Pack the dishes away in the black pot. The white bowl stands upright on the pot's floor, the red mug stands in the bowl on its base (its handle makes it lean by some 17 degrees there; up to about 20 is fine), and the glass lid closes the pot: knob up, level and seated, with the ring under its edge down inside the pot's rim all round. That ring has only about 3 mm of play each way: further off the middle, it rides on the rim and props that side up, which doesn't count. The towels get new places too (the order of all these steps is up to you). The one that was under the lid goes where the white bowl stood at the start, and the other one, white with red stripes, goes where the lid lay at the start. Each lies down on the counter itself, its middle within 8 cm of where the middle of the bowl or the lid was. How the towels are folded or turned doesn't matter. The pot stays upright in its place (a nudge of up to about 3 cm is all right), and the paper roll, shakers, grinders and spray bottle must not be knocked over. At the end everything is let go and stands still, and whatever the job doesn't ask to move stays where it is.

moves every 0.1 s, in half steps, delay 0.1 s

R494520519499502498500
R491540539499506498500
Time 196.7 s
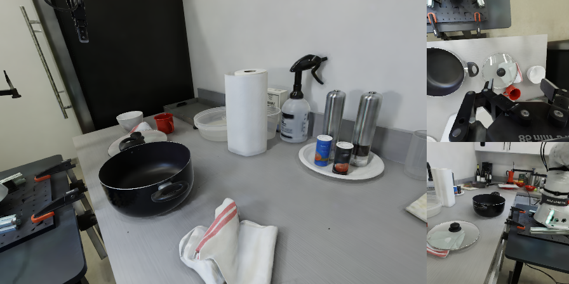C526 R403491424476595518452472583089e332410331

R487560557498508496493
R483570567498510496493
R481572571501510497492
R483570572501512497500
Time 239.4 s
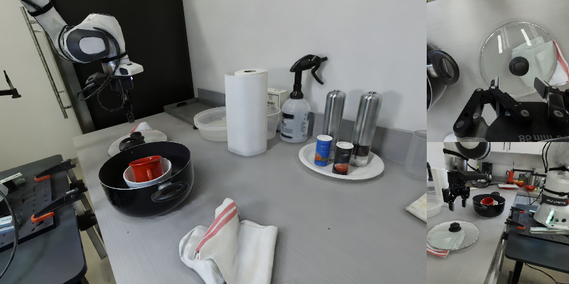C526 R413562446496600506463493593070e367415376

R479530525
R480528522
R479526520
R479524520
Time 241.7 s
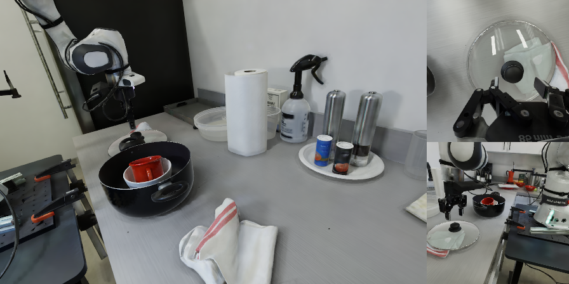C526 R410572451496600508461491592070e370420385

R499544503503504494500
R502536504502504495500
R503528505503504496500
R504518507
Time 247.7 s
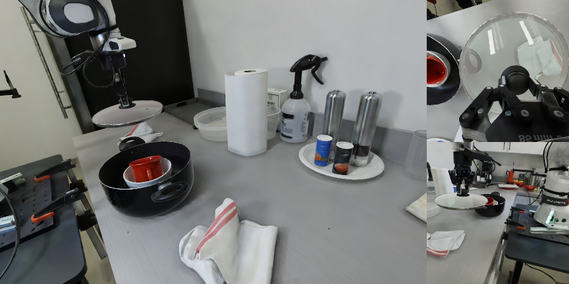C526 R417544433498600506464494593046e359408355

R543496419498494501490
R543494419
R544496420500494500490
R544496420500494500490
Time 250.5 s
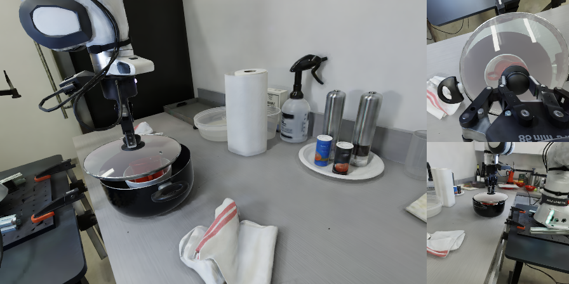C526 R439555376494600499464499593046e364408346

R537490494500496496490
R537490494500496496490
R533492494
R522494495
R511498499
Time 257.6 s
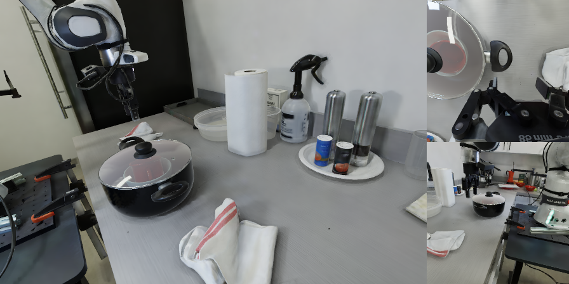C526 R424554423499600500444499583076e364410361

R483532606503494496505
R481532607503494496505
R481532607501494497505
R480534608502492499500
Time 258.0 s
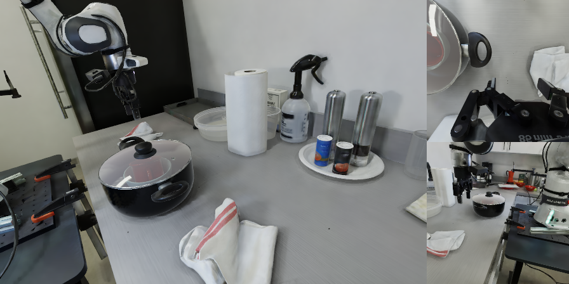C526 R420558436500600500440500580081e366413370

R480534608504492498500
R478534609504492498500
R478534609504494498500
R476534610504494498500
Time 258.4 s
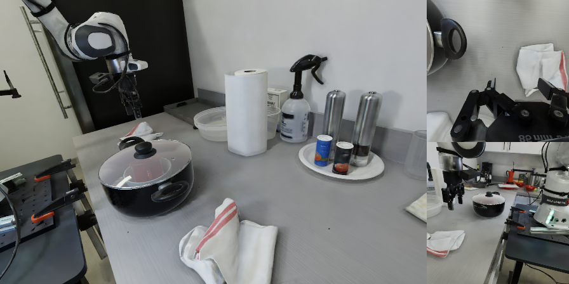C526 R415562449500600499436500577081e367416379

R477534611502494499500
R476536610502492499500
R474536611503492501505
R473536609501492502505
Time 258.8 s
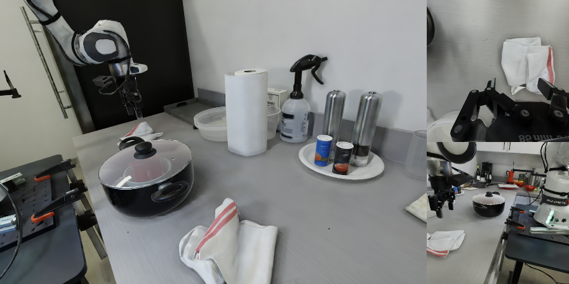C526 R411566462501600500432500573083e368421388

R482526582
R483524575
R484520569501498502500
R483518567501498502500
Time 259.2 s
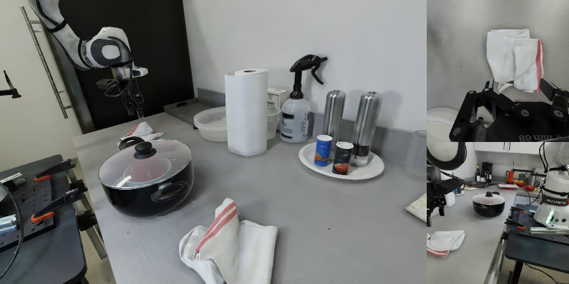C526 R408569472501600500429500571087e368426394

R486512555
R487512548499498503500
R487510545
R488510542
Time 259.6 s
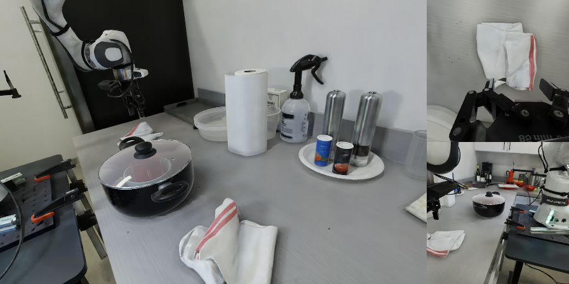C526 R406571478500600500428500569087e368429398

R489508540501500502500
R490508537
R489508535501500502500
R488508533
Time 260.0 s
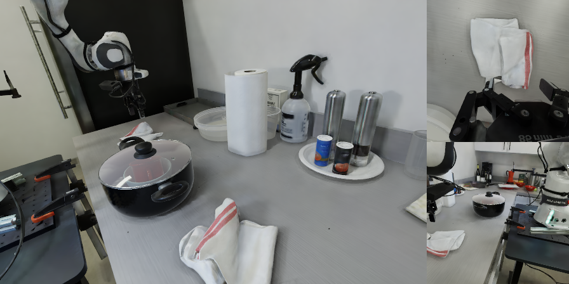C526 R405572482500600500427500568087e368431400

R488508533498500501500
R492506527
R494504523
R498502517
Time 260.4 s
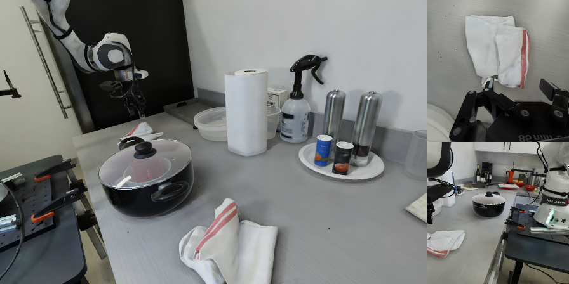C526 R404573484500600500427500568087e368432401

R498500514
R498500513
R499500512
R499500512
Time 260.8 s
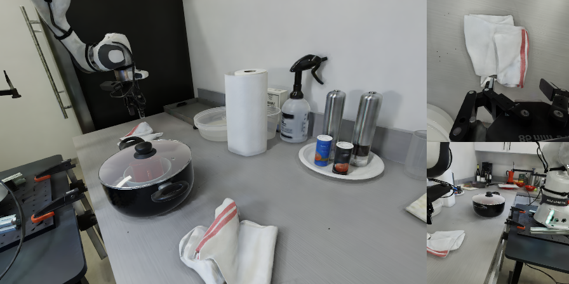C526 R404573485500600500427500568087e368432402

R497500508
R498502505
hold
hold
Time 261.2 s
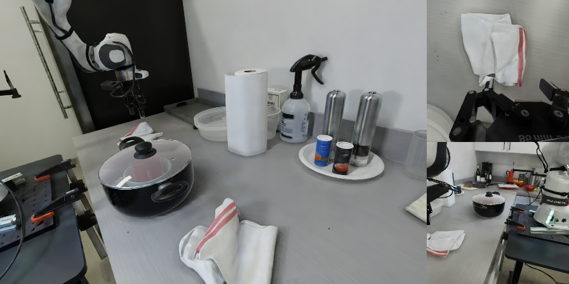C526 R403573486500600500427500569086e368433402

hold
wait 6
R504524498
R502544499
R502550499502502499500
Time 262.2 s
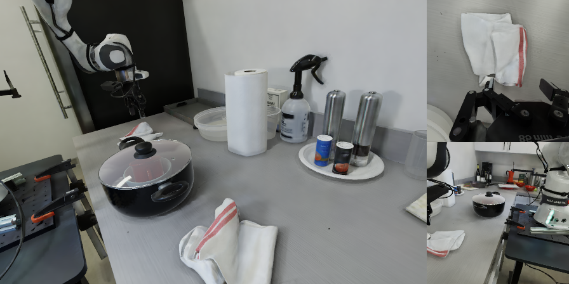C526 R403575485500600499427501569086e369434403

R503556505
R503552510
R502548512
R503540514
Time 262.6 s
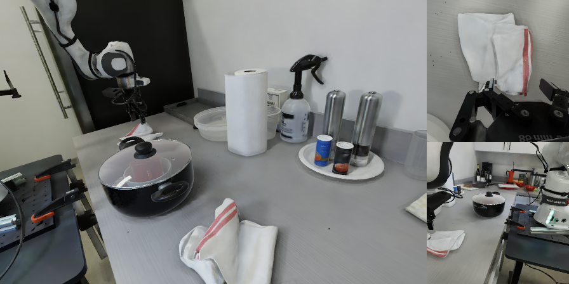C526 R403582484500600498428501569086e369437406

R505530513
R505524513
R505522513
R504522512
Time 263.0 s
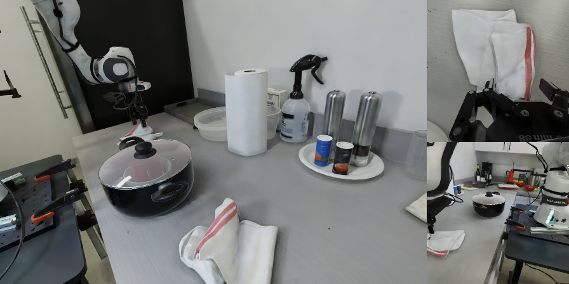C526 R403586484500600498428501569086e370440408

R504524512
R504520512
R504518512
R504516512
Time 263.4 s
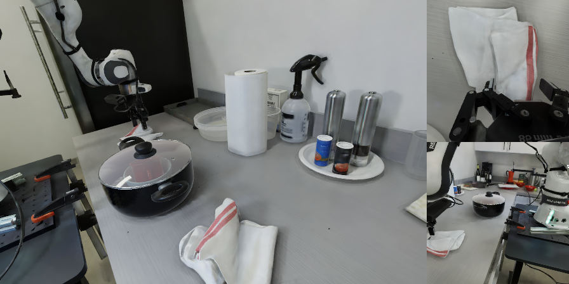C526 R403588484500600498428501569086e371441409

R504512512
R504508512
R501506511
R501504511
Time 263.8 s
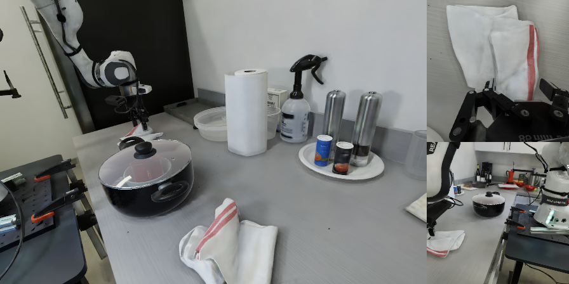C526 R403589485500600498428501569086e371442409

R502504508
R500504504
hold
hold
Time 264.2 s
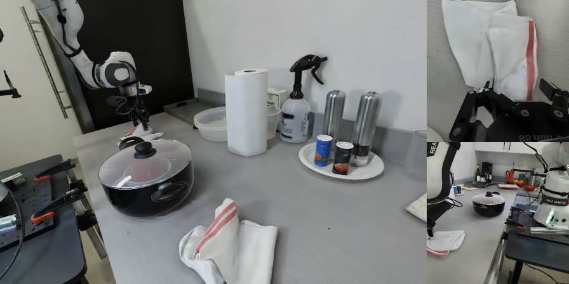C526 R404589486501600500428500569086e371442409

hold
hold
hold
R499498498501500502460
R499498498501500502460
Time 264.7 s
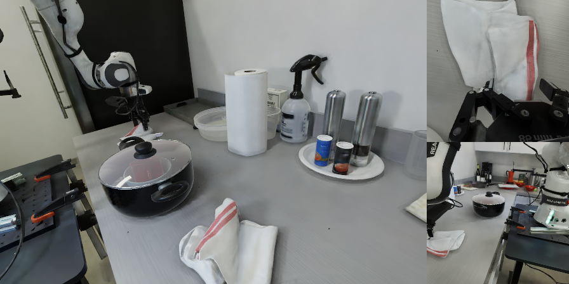C526 R404590486501600500428500569083e371443409

R499498498499500503460
R499498498498500501460
R499498498498498501460
R497498499500498500460
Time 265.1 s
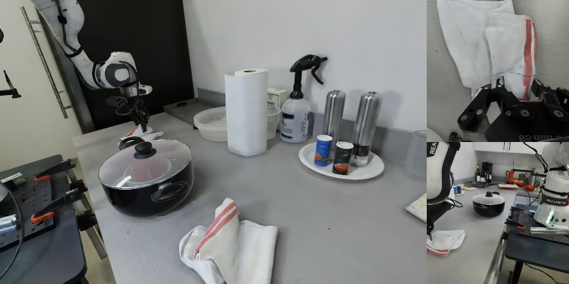C526 R404589486500600501428500570046e371443409

R499500498498498501460
R499500498498498501460
R499500498498498501460
hold
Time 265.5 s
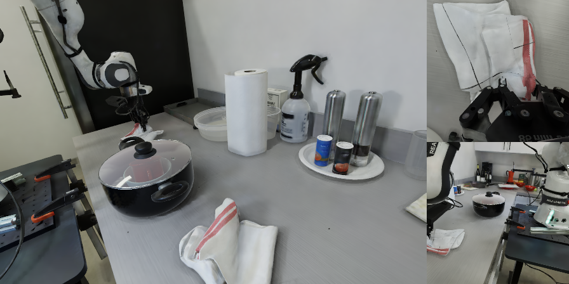C526 R404589486500600501428500569045e371443409

hold
hold
hold
R499476498
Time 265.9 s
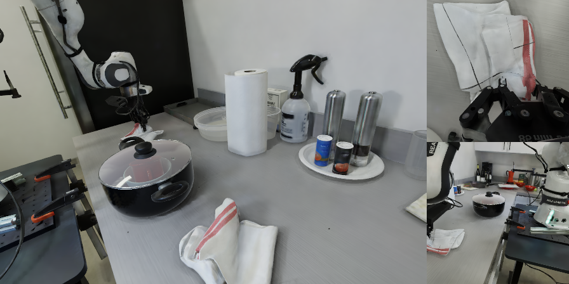C526 R404589486500600500428500569045e371442409

R499454498
R499430498
R499412498
R500404496
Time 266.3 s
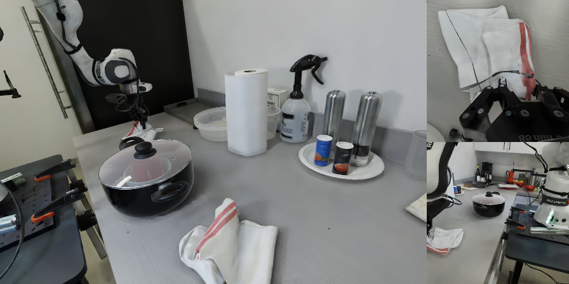C526 R404584487499600500428500569045e371440407

R497404490
R497430486
R497456481
R495480478
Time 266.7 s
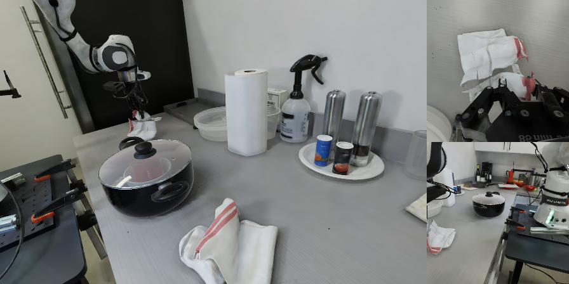C526 R404573489499600500428499569045e369435404

R495492478
R496496479
R499492485
R503490492
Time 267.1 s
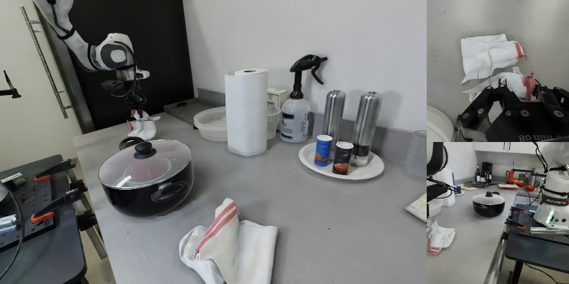C526 R403573486498600499428500569045e369433402

R504492498
R505496502
R505500504
R505504504
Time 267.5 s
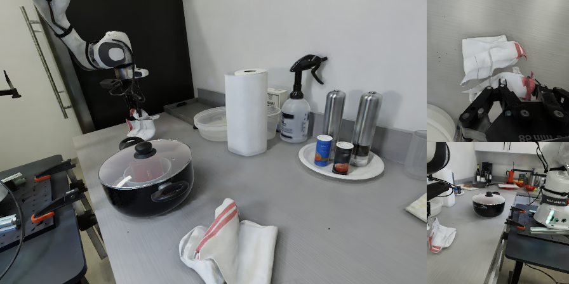C526 R403571485499600500428500569045e368432401

R504504503
R504504503
R502504504
R502504504
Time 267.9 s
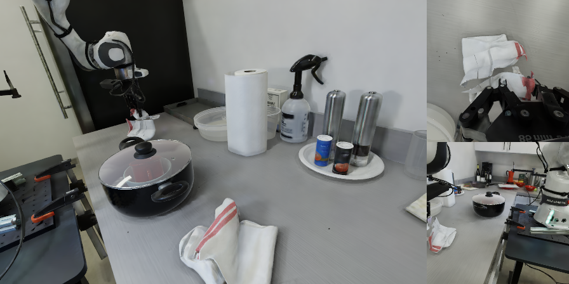C526 R403571485499600500427500569045e368432401

R502504504
R502504504
R502504504
R485504524
R470504545
R453506565
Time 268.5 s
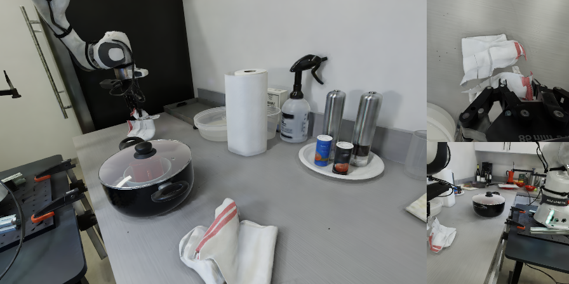C526 R402571486500600500427500569045e367432402

R444506579
R444508583
R445510581
R450510581
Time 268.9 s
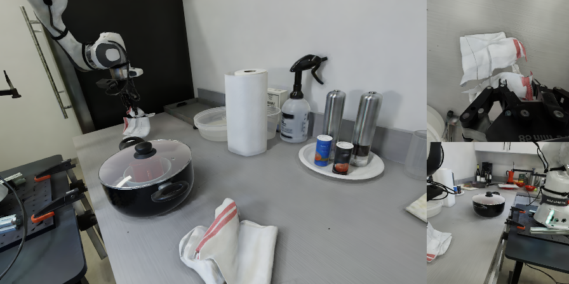C526 R394571497501600502427499569044e364435406

R451510580
R451512580
R452516581
R452522581
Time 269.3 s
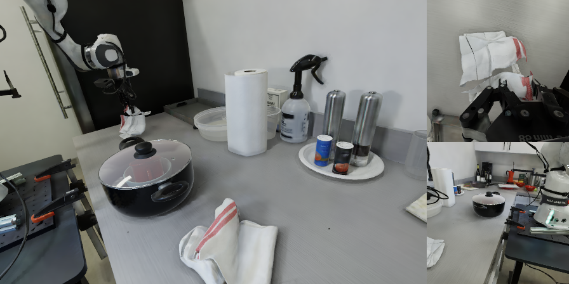C526 R386572507501600502427499569044e362441411

R455530582
R463542580
R473548573
R481544559
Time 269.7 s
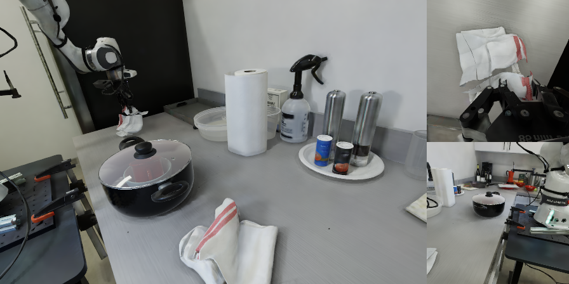C526 R380576517501600502427499569044e360448416

R492544545
R498540535
R500536530
R499532523
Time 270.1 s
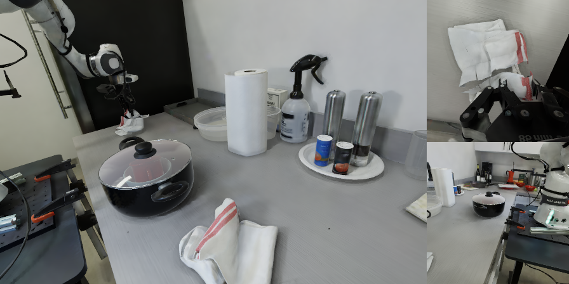C526 R379582522501600502427500569044e359456420

R499528521
R498518514
R499516512
R500516509
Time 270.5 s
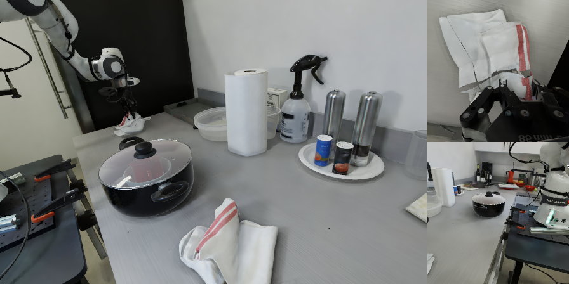C526 R379585524501600502427500569044e359460422

R502518508
R502520508
R501516506496502505530
R501510506497502504534
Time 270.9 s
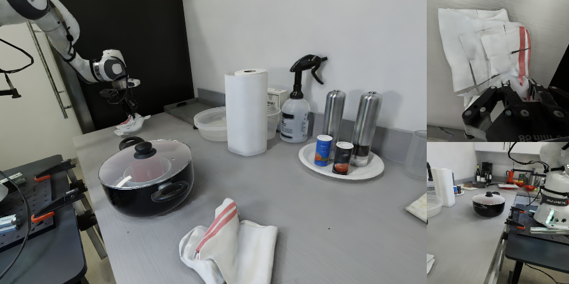C526 R379587524501600502427500569034e359461422

R500506504497502504534
R500504504496502505525
R500504504497502504515
R500504504497500504506
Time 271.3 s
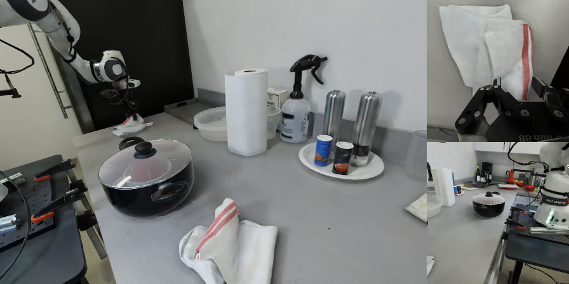C526 R380588525501600502427500569069e360462422

R499504503
R498504501
hold
hold
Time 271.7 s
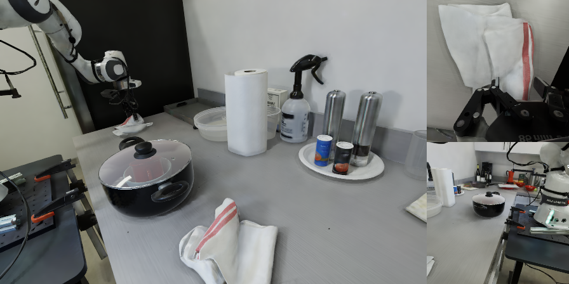C526 R380588525500600501428500569069e360463423

hold
hold
hold
hold
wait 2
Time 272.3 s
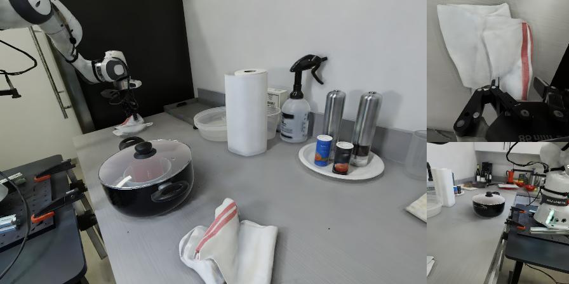C526 R380588525500600501428499569069e361464423

hold
R501452497
R501404497
R514370470
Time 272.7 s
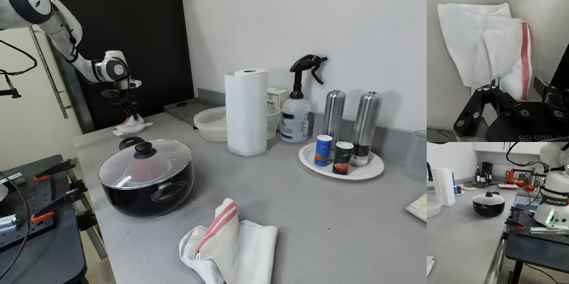C526 R380586526500600501427499569069e361461422

R527350443
R537376411
R541410388498498501500
R542440377499496503500
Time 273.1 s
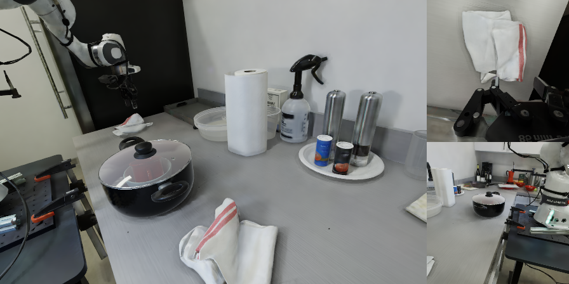C526 R385567522500600502427498568069e362450416

R528464398
R526474403
R524478404505496502500
R526478398506496503500
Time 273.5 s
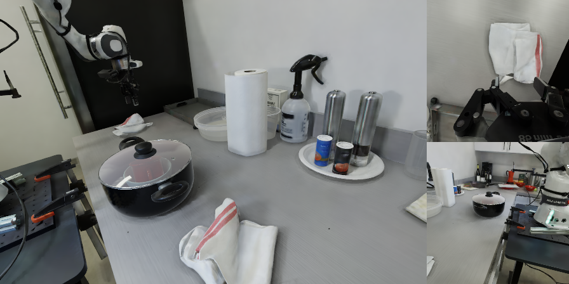C526 R391564510499600500425499567069e364440409

R521478415506498503500
R522476412508498503500
R523476411508498503500
R526478403509498504500
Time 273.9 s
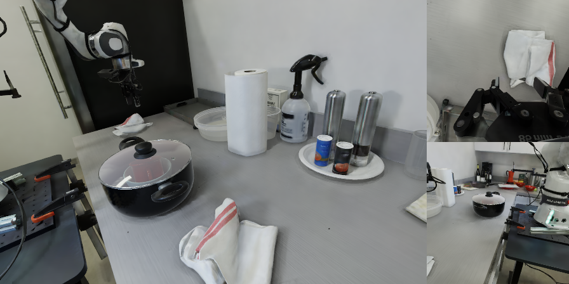C526 R397562499499600500424499565069e366433403

R518480418509500504500
R519478416509500504500
R520478413509500504500
R525476406509500504500
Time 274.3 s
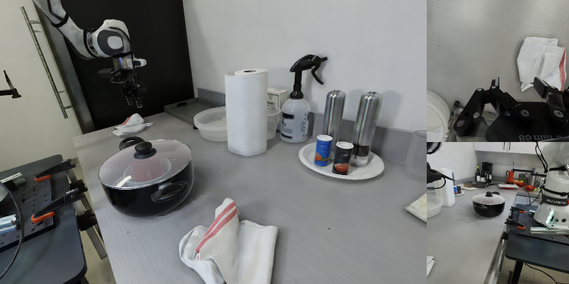C526 R403561489498600501422498563069e368428397

R517480421509500504500
R519478420509500504500
R520478417509500504500
R524478408509500504500
